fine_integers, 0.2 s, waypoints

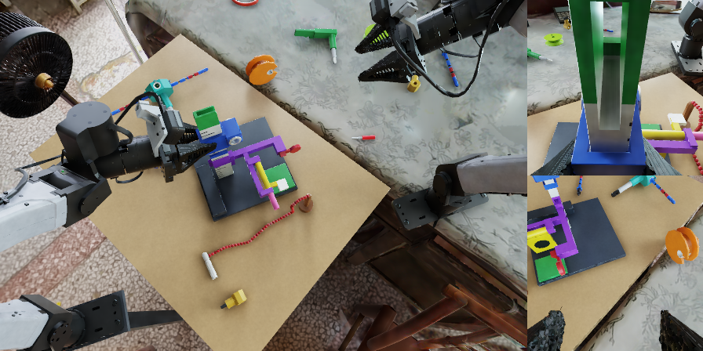R 243 -270 240, 26 75 -61, 94 -33 0, 60. L 215 35 186, 5 -96 -26, -100 -6 1, 30. Camera -83 15 709, 36 -10 -93, -32 -95 -2
24325,-27003,24033,-19885,-14106,-9724,6018,21536,3473,18611,14505,-13606,11041,3003

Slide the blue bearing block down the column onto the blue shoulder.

24305,-26951,24085,-19806,-14260,-9694,6030,21432,3507,17255,14550,-13700,10851,2604
